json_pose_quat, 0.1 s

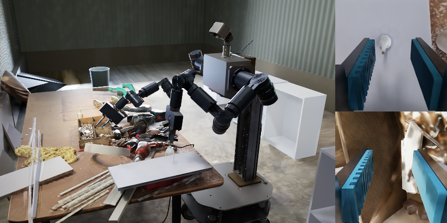R 760 -324 65, 70 -14 -70, -68 16 -71, 28. L 492 343 209, 12 -2 -99, -10 -99 0, 27. Camera 994 1677 881, -32 -88 -34, -94 34 0
{"right": {"position": [0.760, -0.324, 0.065], "rotation": [0.249, -0.578, 0.718, -0.297], "gripper": 0.028}, "left": {"position": [0.492, 0.343, 0.209], "rotation": [0.005, 0.997, -0.051, 0.059], "gripper": 0.027}}

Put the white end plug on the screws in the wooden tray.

{"right": {"position": [0.755, -0.321, 0.105], "rotation": [0.250, -0.579, 0.718, -0.296]}, "left": {"gripper": 0.025}}
